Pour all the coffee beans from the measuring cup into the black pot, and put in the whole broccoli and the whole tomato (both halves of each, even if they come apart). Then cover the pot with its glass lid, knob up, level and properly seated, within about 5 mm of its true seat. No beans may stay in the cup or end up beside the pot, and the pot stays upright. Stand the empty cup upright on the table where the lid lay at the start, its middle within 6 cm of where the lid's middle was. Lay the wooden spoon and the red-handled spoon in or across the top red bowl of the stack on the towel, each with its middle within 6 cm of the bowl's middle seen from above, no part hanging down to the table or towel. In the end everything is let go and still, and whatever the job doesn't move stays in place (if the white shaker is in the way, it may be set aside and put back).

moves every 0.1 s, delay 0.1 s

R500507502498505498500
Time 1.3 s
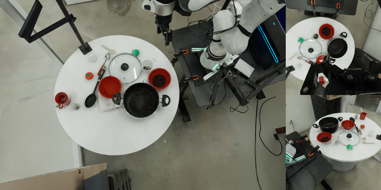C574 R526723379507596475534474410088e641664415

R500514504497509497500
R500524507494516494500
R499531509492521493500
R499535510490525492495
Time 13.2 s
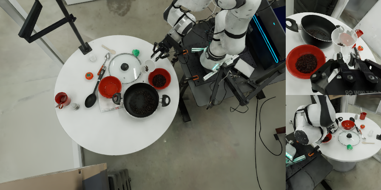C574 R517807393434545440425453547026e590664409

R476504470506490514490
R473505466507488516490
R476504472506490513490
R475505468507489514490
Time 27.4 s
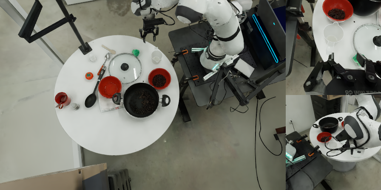C574 R512828437505582442405486472069e558685409

R469519496510489512507
R468520496510489513507
R470519497509490512505
R472520496509490511505
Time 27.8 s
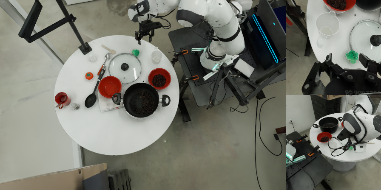C574 R504831436501588452410480461078e557686405

R475520498508490509505
R477520499507491508505
R479519500506492507500
R480518501505493507500
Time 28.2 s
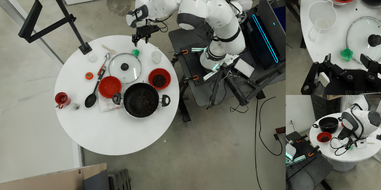C574 R498834434498591460416477452083e556686403

R483516502504495505500
R484515502503496504500
R484515502503496504500
R483515502503495505500
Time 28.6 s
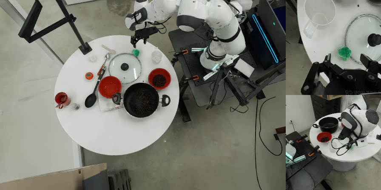C574 R495835433496593463418476448083e555687401

R483516501504495505500
R485516501503495504500
R487514501502496503500
R489513501501497503500
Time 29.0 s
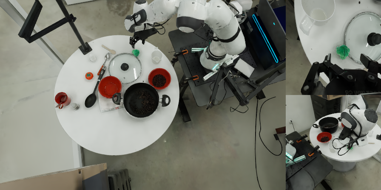C574 R493836433495594466421475445083e555688400

R491512502501498503500
R492512503501498502500
R493512502
R493512502
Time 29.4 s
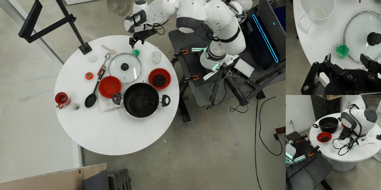C574 R492837433494594467421475444083e554689400

R493511502
R495508502
R496505502
R498501501
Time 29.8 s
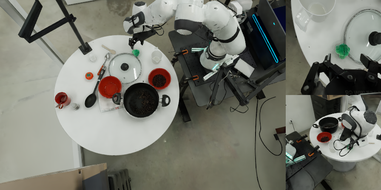C574 R491840434494594467422475442083e553691399

R499498501
R500497500
R501497500
R501497500
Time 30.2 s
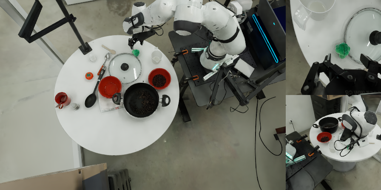C574 R490840434494594468423475442083e552692399

R501497500
R501497499
R501497498
R501497498
R501497498
R501497498
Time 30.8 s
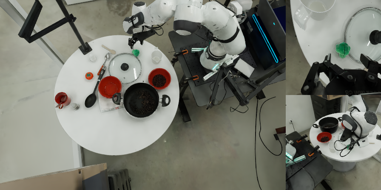C574 R490840434494594467422475442083e552692400

R502498498
R503499498
R503500499
R503500499
